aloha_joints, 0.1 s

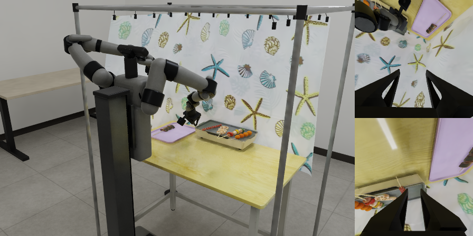R joints -64 23 -82 -86 -52 -5 -50, 501 10 128, 43 10 -90, 15 97 18, 28. L joints -148 75 -111 -143 -18 6 -59, 308 112 465, 75 13 -65, -35 91 -23, 60. Camera -1026 -1118 858, 72 60 -34, 64 -77 0
[-2.581, 1.308, -1.945, -2.491, -0.312, 0.101, -1.027, 0.66, -1.113, 0.409, -1.433, -1.507, -0.910, -0.095, -0.866, 0.31]

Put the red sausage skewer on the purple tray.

[-2.581, 1.308, -1.945, -2.491, -0.312, 0.101, -1.027, 0.67, -1.122, 0.440, -1.435, -1.508, -0.904, -0.114, -0.864, 0.34]
